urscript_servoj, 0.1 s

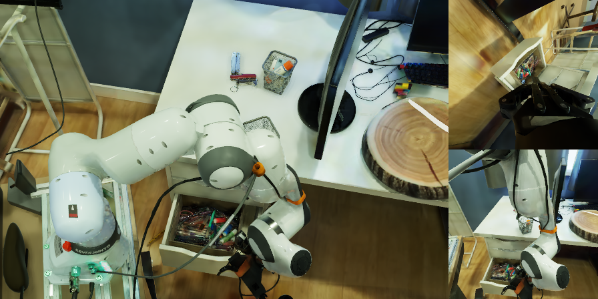R joints 0 60 -8 -114 56 130 -93, 378 26 -110, -32 56 -76, -45 62 65, 4. Camera 183 -659 1476, 12 55 -83, 98 -21 0
servoj([0.0062, 1.0432, -0.1462, -1.9968, 0.9789, 2.2653, -1.6211])
rq_move(244)

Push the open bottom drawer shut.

servoj([-0.1167, 1.2042, -0.1243, -1.8938, 1.0506, 2.2574, -1.6654])
rq_move(242)
